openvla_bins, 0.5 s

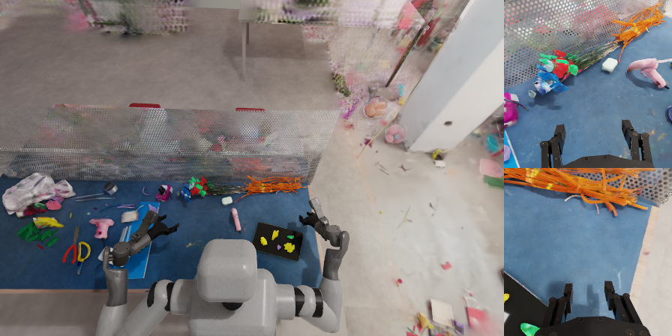R 278 251 1284, -30 -16 94, 92 -33 23, 40. L -379 248 1138, 47 -32 83, 84 44 -31, 72. Camera 1300, 2 -57 -82

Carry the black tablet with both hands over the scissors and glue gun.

128 133 127 125 128 119 134 144 121 138 131 132 130 255
